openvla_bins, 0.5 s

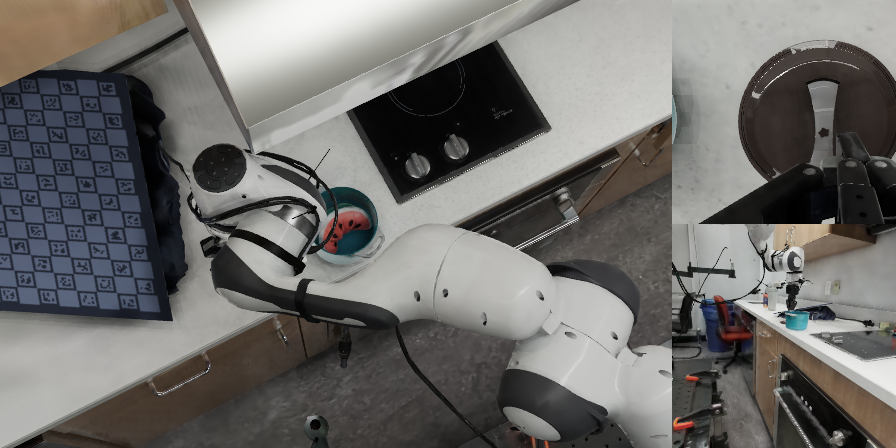R -144 43 1430, 0 33 94, -94 33 -12, 0. Camera 1430, 0 -29 -96

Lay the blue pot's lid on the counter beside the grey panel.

134 129 131 133 127 128 126
